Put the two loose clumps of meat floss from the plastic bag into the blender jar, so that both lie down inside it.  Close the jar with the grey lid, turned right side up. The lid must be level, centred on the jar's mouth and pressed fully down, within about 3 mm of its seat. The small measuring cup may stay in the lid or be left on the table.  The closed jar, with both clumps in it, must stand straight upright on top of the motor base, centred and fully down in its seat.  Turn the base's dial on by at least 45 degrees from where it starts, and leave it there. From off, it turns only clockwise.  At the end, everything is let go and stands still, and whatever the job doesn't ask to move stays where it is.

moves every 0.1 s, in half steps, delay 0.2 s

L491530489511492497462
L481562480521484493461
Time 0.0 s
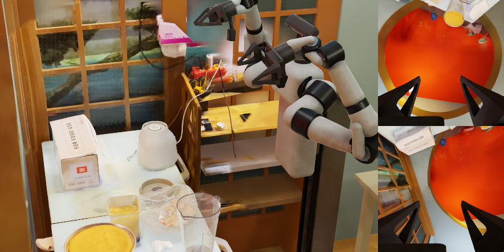C525 R507641764410535475516474405089e571689826 L539642644411537473538529412089e628690625

L472604467533474486474
L466624459542470485494
L464634457544466483500
L465630461544466483500
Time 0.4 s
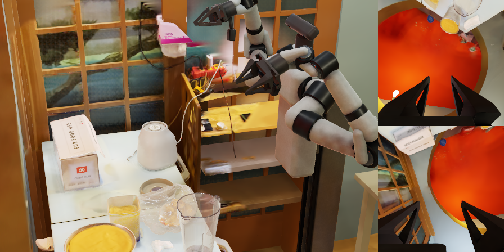C525 R507641764410535475516474405089e571689826 L534658637419548467555543428049e631695628

L467628468541464480500
L468628472540462476500
L468628481537458471500
L471626486534456466500
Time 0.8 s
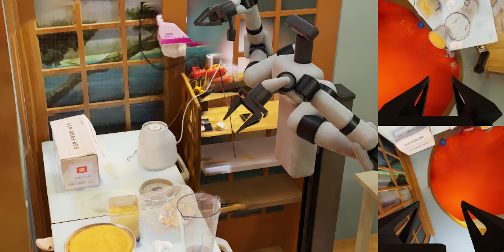C525 R507641764410535475516474405089e571689826 L528680629433565465573552457049e634698629

L473624493532456461500
L474622497532456459500
L473620499531456457500
L472616496531454457500
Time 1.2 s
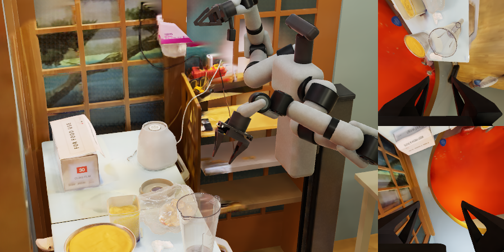C525 R507641764410535475516474405089e571689826 L522705626462586467592539497049e626690623

L479590500522466465500
L486564504515480475500
L494528507507492490500e468466495
L498514506e487474496
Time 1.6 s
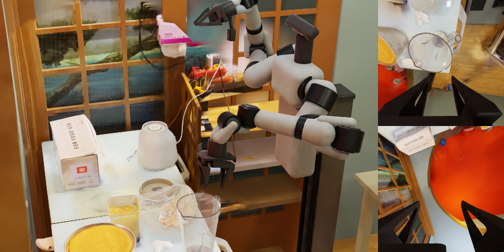C525 R507641764410535475516474405089e571689826 L517726624494598479594512531049e608679618

L495488505
L489482501
L498496501
hold
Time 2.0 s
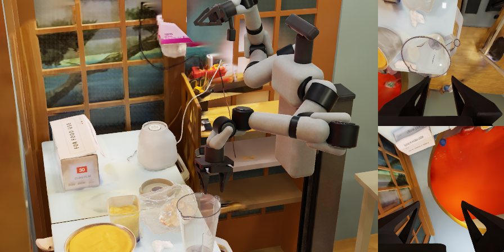C525 R507641764410535475516474405089e571689826 L517728624498598480594508532049e605676617

hold
L512508510502506501494
L526516518502514501494
L530530519502516501500
L528544512502514499500
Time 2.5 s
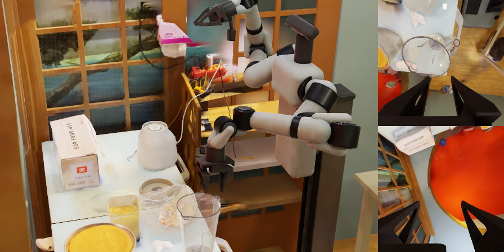C525 R507641764410535475516474405089e571689826 L519729626495598481595510528043e607678617

L514556502501508498500
L504558495
L500562492
L500562492
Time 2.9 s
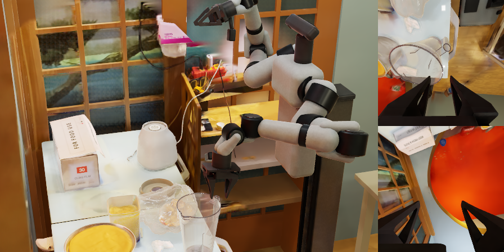C525 R507641764410535475516474405089e571689826 L522738627494598482597510523043e612683618

L500548492e490490493
L501534496e490484493
L492500500
L485484496496502507500
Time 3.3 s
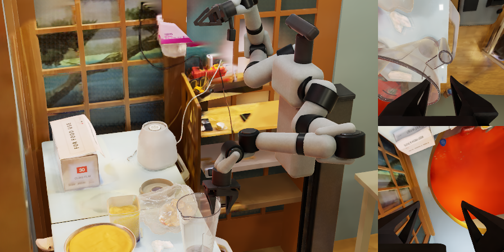C525 R507641764410535475516474405089e571689826 L523749625497599483597507523043e611683617

L496496499
hold
hold
L501500498500500500460
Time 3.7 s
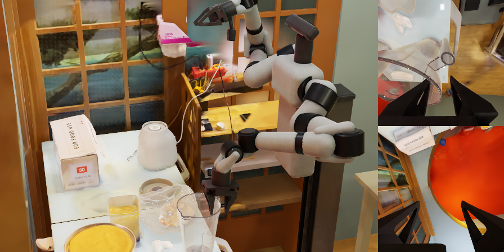C525 R507641764410535475516474405089e571689826 L522748625495598482597509522043e610682617

L501500498500500500460
L500500500500500500471
L500500500500500500491
hold
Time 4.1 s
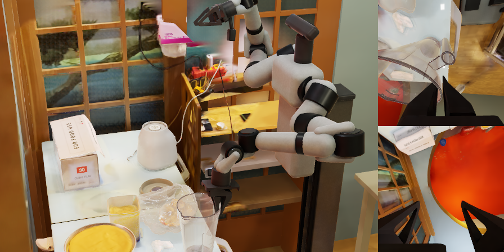C525 R507641764410535475516474405089e571689826 L522748625495598482597509522005e610682617

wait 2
L500490500
L500480500
L500474494500514500496
L492466485499530502496
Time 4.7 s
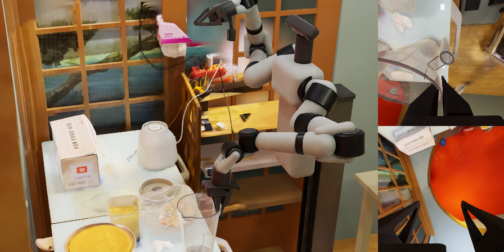C525 R507641764410535475516474405089e571689826 L522748625495598483597509523005e611683617

L488470470499544504496
L487478459498554506496
L486484455498558506496
L485490463499560504496
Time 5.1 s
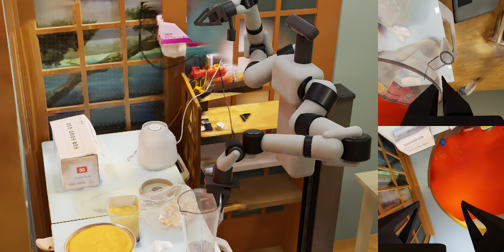C525 R507641764410535475516474405089e571689826 L522745623493599485600507496005e616686618

L478490467499560504496
L472488467498560506496
L469488469498562506496
L466488472499564504496
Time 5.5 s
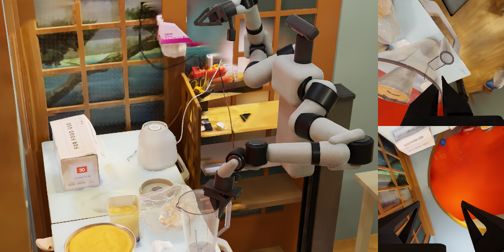C525 R507641764410535475516474405089e571689826 L521746616486599491589508455005e616687618

L472494480499546504496
L478496488497528503496
L487504496499512502496e478470498
L495514503e486478498
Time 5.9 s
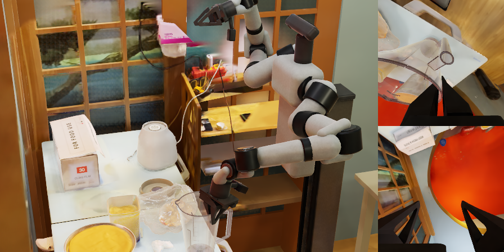C525 R507641764410535475516474405089e571689826 L516746610481598496565509425005e607679616

L492502498
L493502502
L495502503
L495500503
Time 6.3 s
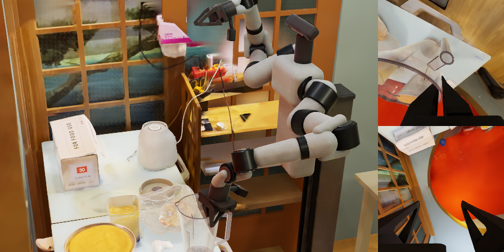C525 R507641764410535475516474405089e571689826 L516748610482598496564509424005e605676616

hold
hold
hold
hold
hold
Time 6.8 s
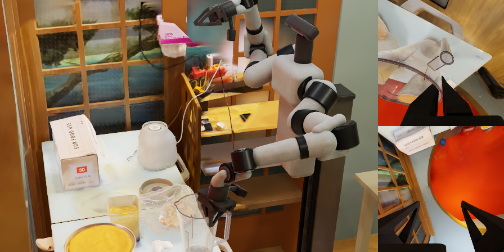C525 R507641764410535475516474405089e571689826 L515748610482598496564509424005e605676616

hold
R500500500500500500486 L500500500500500500539
R500500500500500500486 L500500500500500500539
R500500500500500500492 L502500499500500500531
L502500499500500500511
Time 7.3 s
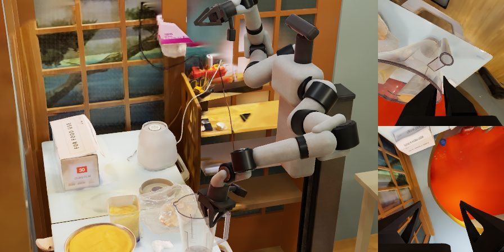C525 R507641764410535475516474405079e571689826 L515748610481598497564510424022e605676616

hold
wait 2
R491534502495486495500 L506478502
R484566504489472487500 L510456503
R472608513484460477500 L512428503
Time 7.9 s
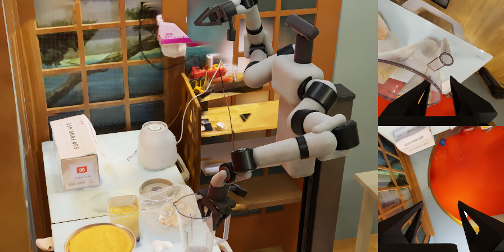C525 R507641763410535473518474405074e572691826 L515748610481598497564510424042e605676616

R470626510480452474500 L512412501
R467636514476450473500e509570484 L521424500509488513500
R471630515476448475500e484562481 L527440499515476521500
R473616507481452478500 L542472497529460529500
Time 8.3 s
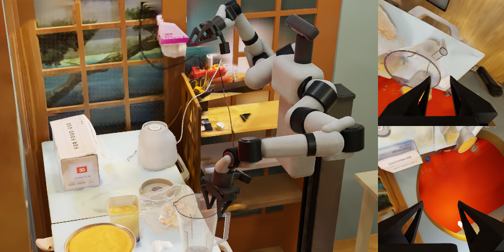C525 R501663764430544444540459418074e576701824 L518734611480598497565511425042e611680617

R475608499485456479500 L551490495537452533500
R478604481492460483500 L558500493540446536500
R476598473498466485500 L557502495540446536500
R481592455506472487500 L552502498542448536500
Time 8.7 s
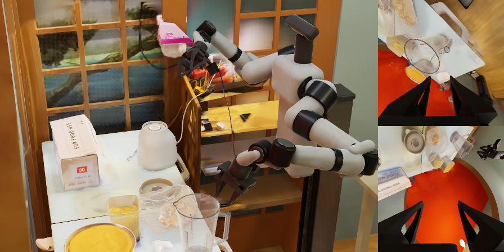C525 R496691764462546420555441441074e570712820 L525726610459591506577538449042e626701625

R487594442514474487500 L549500497542448536500
R492590423521478491500 L544506498545450533500
R489580418526486495500 L539510501547454532500
R493576405536492498500e461404543 L532518503551456527500e509570602
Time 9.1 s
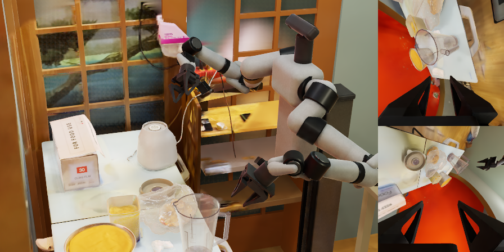C525 R492715753486556418559438448074e560712817 L536725609432573509573568497042e639721645

R492578402544496500500e441370542 L528522504552458523500e493568602
R501576399548494501500 L517530507557464520500
R495568399546496505500 L510534507560466517500
R480560391547498509500 L503544511565470514500e477538566
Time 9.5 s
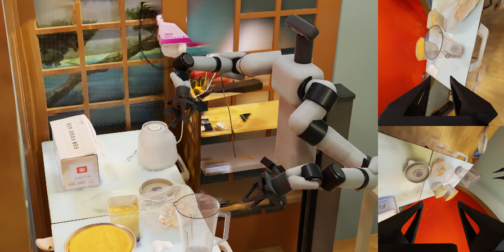C525 R493733732494576435559450437074e549700818 L542729609418557510555572542042e641733664

R476560377545496508500e397518384 L500552515567474512500e469538566
R483554369542494507500 L495556517570478511500
R486550370538494504500 L489554516570480511500
R489554376540496505500 L487556515572480510500
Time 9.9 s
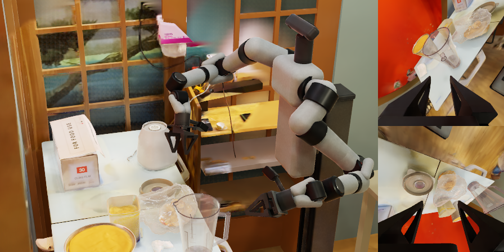C525 R491750712493593464561476424074e532698800 L542740612411543517538547580042e637739675

R492558373539496502500 L490560512572480510500e459524545
R498540396529496502500e469508357 L492544508554484509500e458522538
R501522423518496501500e488506395 L492528508537490508500
R504510462506496500500 L495510505517496505500
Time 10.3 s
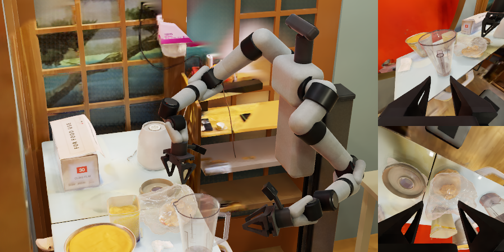C525 R489762693492599489562496422074e522699776 L540750614407531521526511596042e633742682

R498504491 L496500505506500502500
hold
hold
hold
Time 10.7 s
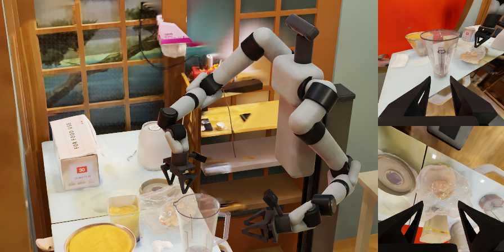C525 R490764686493599493563499422074e520700765 L540752615406526521522501598042e630744684

hold
R501516504 L485502508502500501495
R504532507502500501500 L472504513502502501495
R510550507 L456506517
R512558508 L448504515
R508556502 L448506515
